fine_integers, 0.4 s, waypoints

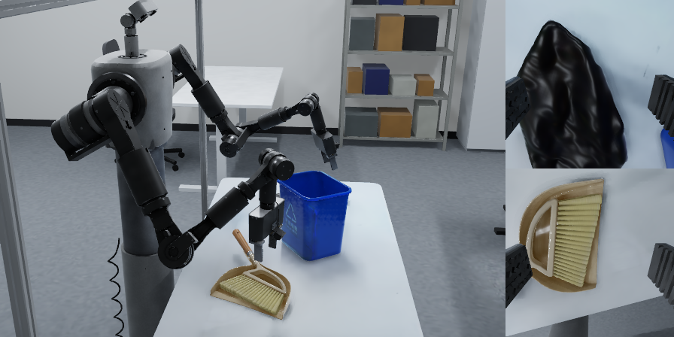R 448 -302 202, -3 3 -100, -39 -92 -2, 79. L 649 451 211, 30 11 -95, 34 -94 0, 80. Camera 563 -1774 991, -10 93 -34, 99 10 0
44750,-30185,20176,-30539,6228,514,7934,64903,45083,21072,-29984,-5301,-4889,8000

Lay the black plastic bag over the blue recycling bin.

46681,-40033,20516,-31087,4245,-111,8000,65198,45620,20651,-29901,-5646,-4933,7978
